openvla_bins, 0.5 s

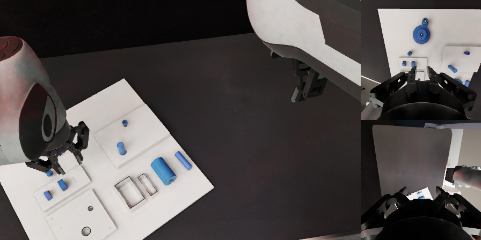R 176 -74 609, 1 50 87, 23 84 -49, 85. L -236 89 781, 5 58 82, 80 -51 31, 32. Camera 797, 0 -52 -85

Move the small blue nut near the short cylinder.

128 128 128 128 128 128 255 181 69 164 113 138 122 97
